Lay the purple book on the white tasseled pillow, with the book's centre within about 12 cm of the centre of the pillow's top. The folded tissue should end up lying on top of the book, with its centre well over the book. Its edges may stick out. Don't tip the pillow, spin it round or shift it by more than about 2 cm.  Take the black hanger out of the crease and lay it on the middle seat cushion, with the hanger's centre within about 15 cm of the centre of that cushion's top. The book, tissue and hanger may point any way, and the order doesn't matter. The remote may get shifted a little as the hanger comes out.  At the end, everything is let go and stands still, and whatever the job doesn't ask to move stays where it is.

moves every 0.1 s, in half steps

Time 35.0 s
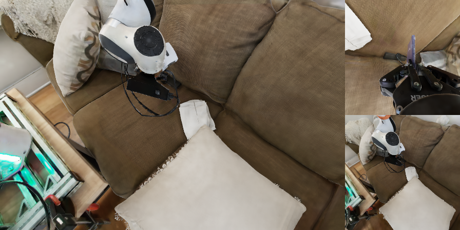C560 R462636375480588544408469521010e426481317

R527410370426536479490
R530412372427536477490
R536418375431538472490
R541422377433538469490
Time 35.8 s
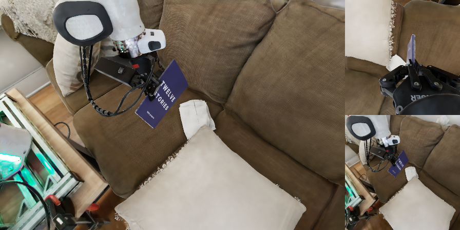C560 R469618333505597478422518560010e393466339

R573468380440532450490
R586474377437530446490
R593480376436526441490
R600480376434524440490
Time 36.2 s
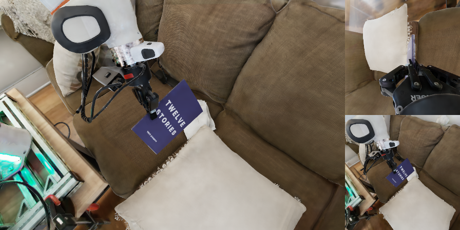C560 R473616312514586451440547564010e383478354

R606478376431520437490
R612476379431520437490
R616474384431518437490
R616474388431516437490
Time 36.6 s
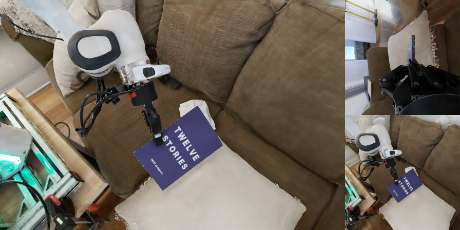C560 R479615290520563425463576553010e378504368

R614488396437512442490
R610502405443508449490
R601526419455502460490e531696487
R592550427467500468490e553658470
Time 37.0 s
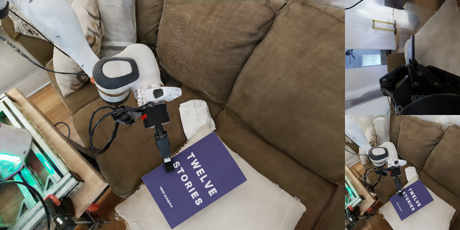C560 R487617272522538410483592535010e380532371

R582566438476498477490
R574570445482498482490
R568560467487494487490e558572464
R560550487487492489490e548550470
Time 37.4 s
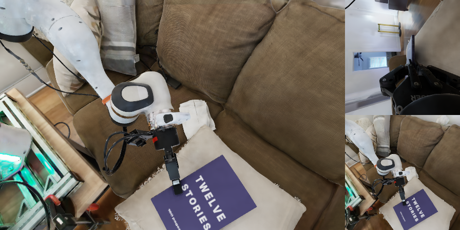C560 R491628260520530407489595528010e389545366

R553538506492490489490
R548530520496490491490
R544516524496490491490
R542512528496490491490e511508492
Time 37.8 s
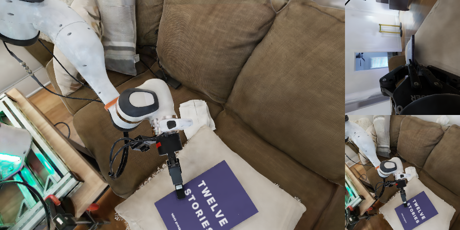C560 R492631258520528406490596527010e393547364

R540510527497490492490e510508494
R540510527497490492490
R538508526499492493490
R538506528499490493490
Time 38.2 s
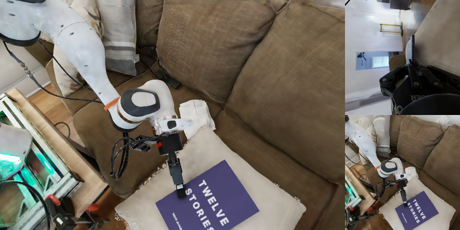C560 R493632259521527406491596526010e393547364

R537506525500492496490
R530506520500492496490
R523506516501494498490
R513506509
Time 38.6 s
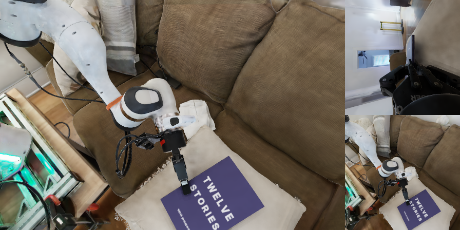C560 R497632261524526406492597525010e394548364

R506506505
R504504502
hold
hold
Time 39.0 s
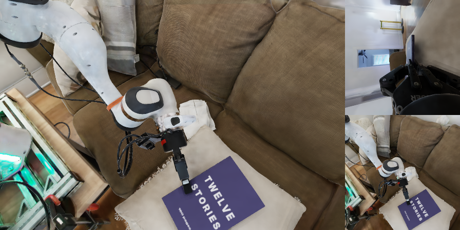C560 R497633262525526407492597525010e394548363

hold
R499502502503500499525
R499500502503500499525
R498500504502500501525
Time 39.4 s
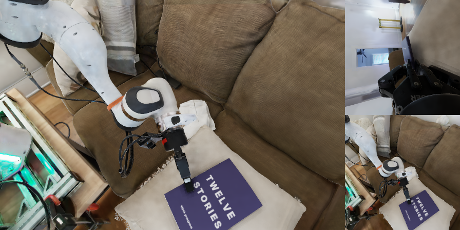C560 R499634263527527408492596526023e394548363

R487494494497504501516e520468501
R482490500497504501507e519458503
R476490513499506502500
R466490537502506505500
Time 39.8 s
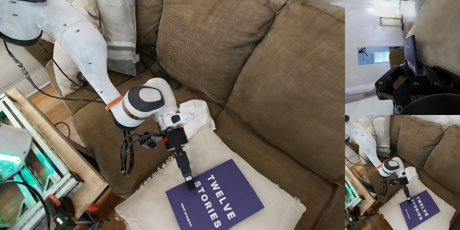C560 R500634265529526408493597525035e395546364

R459488560502506505500
R453482581502502510500e478418527
R449474598502498514500e467408530
R446468621506486523500
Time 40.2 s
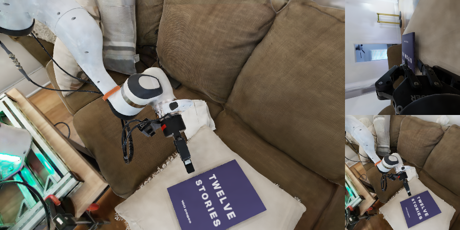C560 R500634279533529410489596527035e392539366

R443462637512476530500
R438468632515466541500
R435478622519458547500
R434490597519456552500
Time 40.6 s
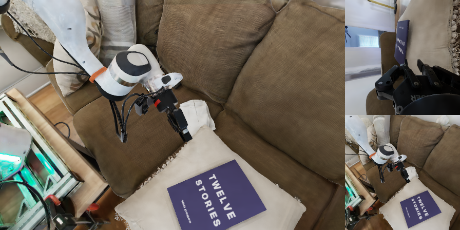C560 R499631303546542422469590531035e384526370

R437500576521454553500
R441504564521452553500
R444506559521452553500
R445508560519450552500
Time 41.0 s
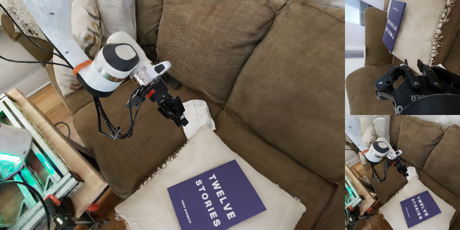C560 R495633317554561442442577528035e384514370

R448510564519450552500
R452512565519450552500
R453512568519448552500
R453516572521448553500
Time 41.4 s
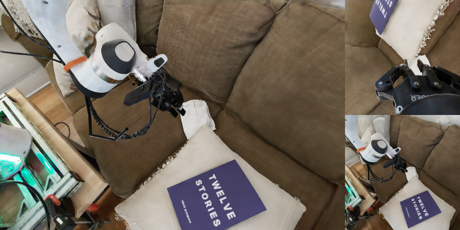C560 R492636329551578464421559516035e392504364

R454516575522446551500
R458524580524446550500
R465532583525444548500
R474556574522446545500
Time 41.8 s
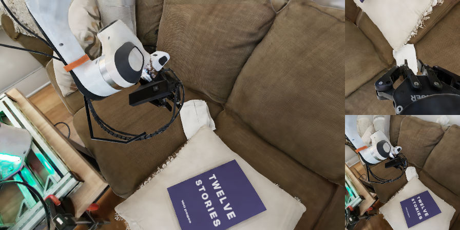C560 R487642340537592486407537499035e410494350

R480576566522446540500
R487586545516456530500
R488592532511464523500
R487580522505474516500
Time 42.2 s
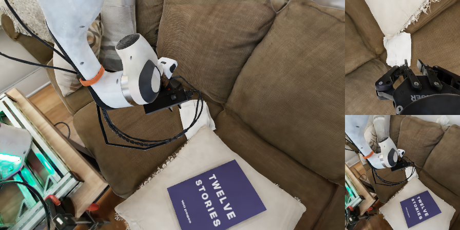C560 R487651345524597502404524486035e428494330

R482570522501480512500
R479550521499484506500e514536498
R479534519496488504500e503522513
R478522518496490503500
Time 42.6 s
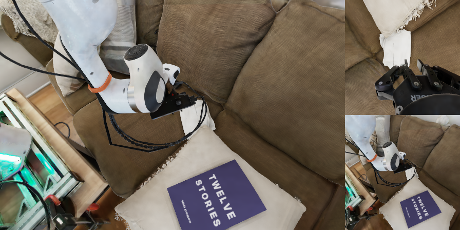C560 R488658346521598505404522481035e433500324

R476516517496490503500
R473512513496492504500
R474512512496492504500
R476512508496494503500
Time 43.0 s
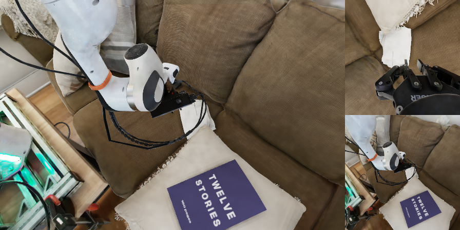C560 R487659348520598506405521479035e433501325

R479508501496496503500
R487504496
R495498493
R502496492
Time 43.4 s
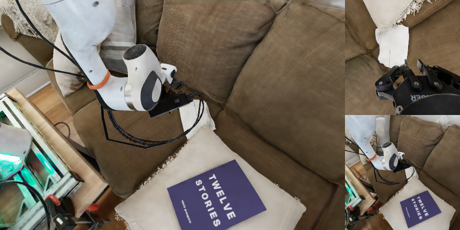C560 R485661348519598505405520477035e433501326

R503494495
R502494496
R501494498
R500494500
R500494500
R500496500
R500496500
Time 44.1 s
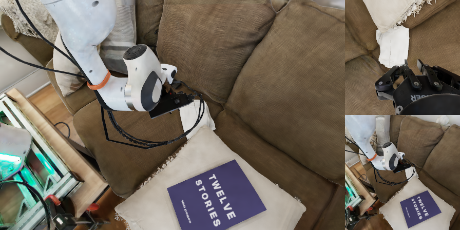C560 R485660348519598505405520477035e433501326

hold
hold
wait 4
R505514503
R510528503
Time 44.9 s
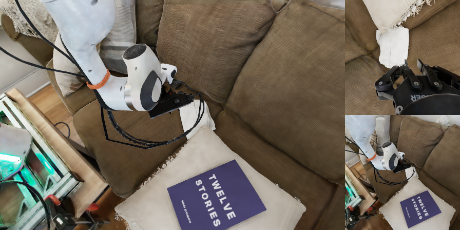C560 R485660347519598504405520477035e433501326

R521560506500502500500
R533590510
R540614513
R541626516
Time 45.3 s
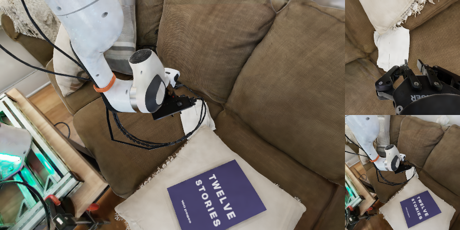C560 R487668347519598502404519477035e434508326

R539618515
R535604515
R531584513
R529568514
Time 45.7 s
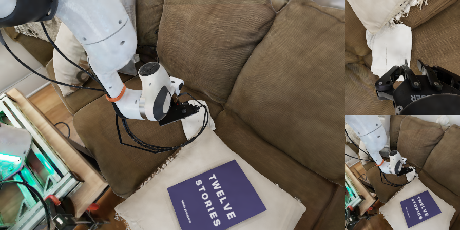C560 R490680347518598502404518478035e437519325

R523548512
R519534512
R515526510
R513522509
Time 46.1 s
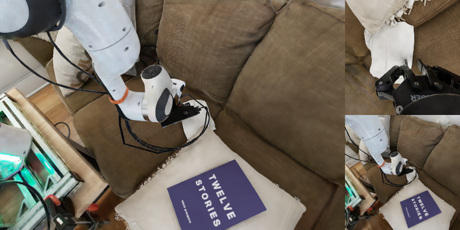C560 R491682348519598503404519477035e437523324

R512522508
R508520506
R505516503
R504510502
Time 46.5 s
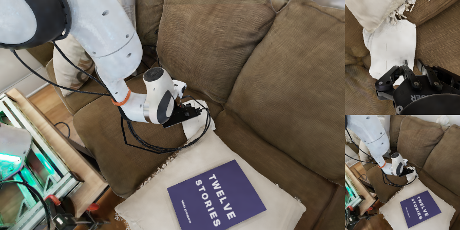C560 R492685349519598504404520478035e438526323

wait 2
R495500502
R495500502
R495500502
R495498502
R495498502
R496498500
R496498500
R496498500
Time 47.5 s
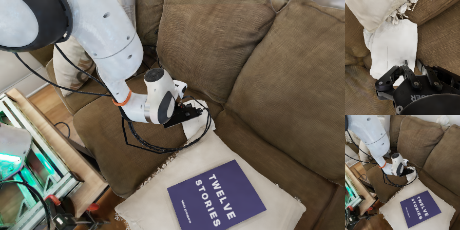C560 R493685349520598504405520478035e438526323

R495498502500500500465
R495498502500500500465
R496498500500500500467
R500496500500502500477
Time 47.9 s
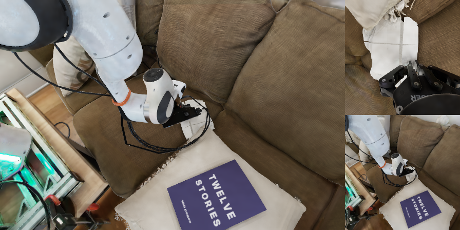C560 R492685349519598504405519478012e438526323

R504494497498502499486
R504494497498502499491
R504494497498502499491
R504494497498500499491
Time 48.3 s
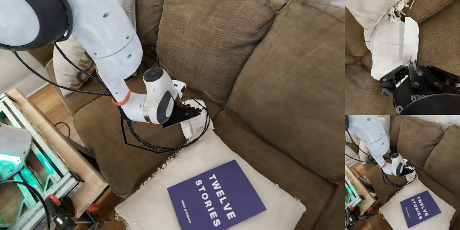C560 R492685350519598504404520478009e438526324

R498482504
R494472513
R484450523
R476430530
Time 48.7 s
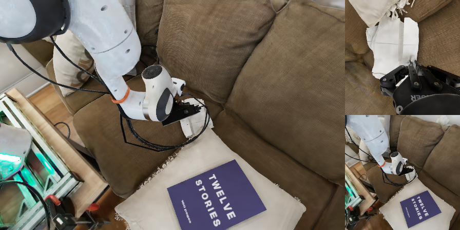C560 R491683352520598504405520477009e437523325

R473406527499502506491
R470386521497504510491
R470354501495504515491e499346430
R470328485494502521491
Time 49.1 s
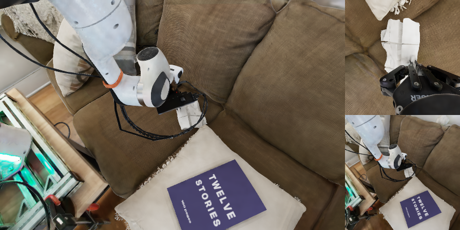C560 R489669357516599504404517479009e436509323

R470314474492500525491
R470310467494498526491
R468332466495496524491
R466358470495494520491
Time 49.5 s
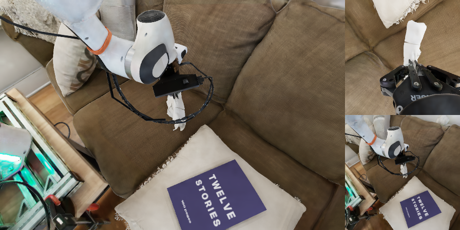C560 R487643355505600501402506481009e434489307

R469400478495494515491e460418455
R472432484496494512491e468444475
R479460489496494507491
R487476491497496505491
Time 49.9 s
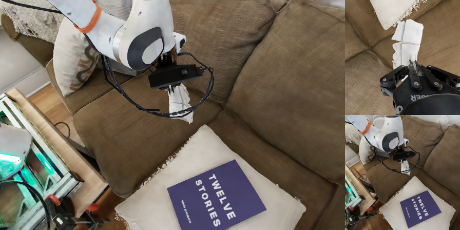C560 R484634353501600500402501480009e430480303

R494486490
R498488490
R500488491
R502488492
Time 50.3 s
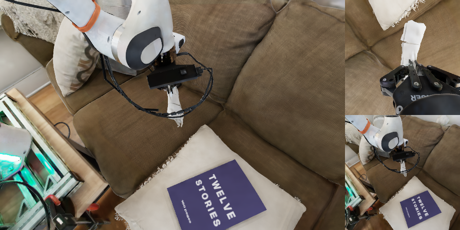C560 R483634353500600500402500480009e430480302

R503488495
R502490496
R501494498
hold
